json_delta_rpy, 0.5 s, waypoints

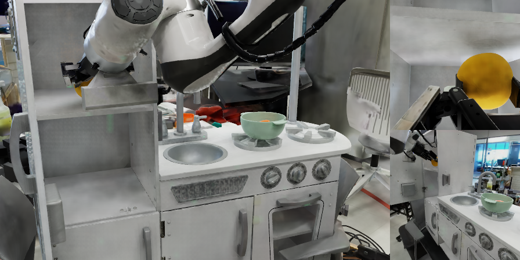R 818 251 211, 86 -15 -48, 17 98 0, 53. Camera -6 618 376, 75 -59 -30, -62 -79 0

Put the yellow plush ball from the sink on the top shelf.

{"arm": {"position": {"x": 53.6, "y": 9.0, "z": -4.8}, "rotation": {"roll": -0.3, "pitch": -1.0, "yaw": 2.0}, "grip": 0.16}}
